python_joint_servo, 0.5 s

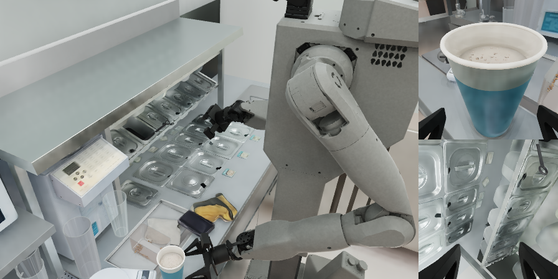R joints 13 -18 28 129 118 -32 76, 430 -161 283, 73 -33 -60, 66 13 74, 58. L joints -43 2 6 -104 13 -16 -25, 291 389 79, 81 54 -24, 55 -83 0, 89. Camera -34 1020 1061, 30 -77 -56, -93 -36 0
right.servo_j([0.234, -0.310, 0.495, 2.255, 2.067, -0.563, 1.328])
right.gripper.move(0.058)
left.servo_j([-0.750, 0.029, 0.110, -1.810, 0.231, -0.283, -0.435])
left.gripper.move(0.089)

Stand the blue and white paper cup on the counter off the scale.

right.gripper.move(0.060)
left.servo_j([-0.881, 0.029, 0.065, -1.964, 0.212, -0.274, -0.491])
left.gripper.move(0.090)
